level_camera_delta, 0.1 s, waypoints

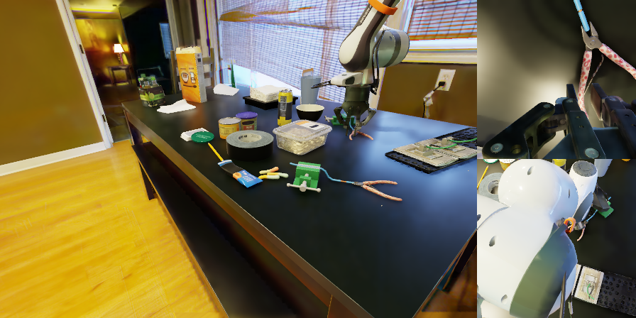R 393 309 788, 1 100 -5, 86 -3 -51, 21. Camera 327, -2 45 89, 100 5 0

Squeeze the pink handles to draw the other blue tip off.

R514487489503472501543
